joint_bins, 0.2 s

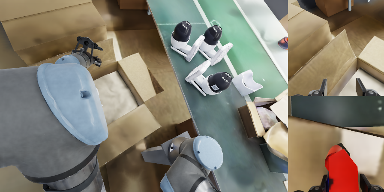R joints -248 -131 -60 -79 90 -151, -756 -444 155, -1 0 -100, -11 -99 0, 55. L joints -99 -126 -117 15 74 28, 632 -39 52, 59 -38 -71, -64 -76 -14, 48. Camera 133 44 736, 26 -33 -91, -41 -89 21

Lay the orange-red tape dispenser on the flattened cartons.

128 128 128 128 128 128 42 128 128 128 128 128 128 141
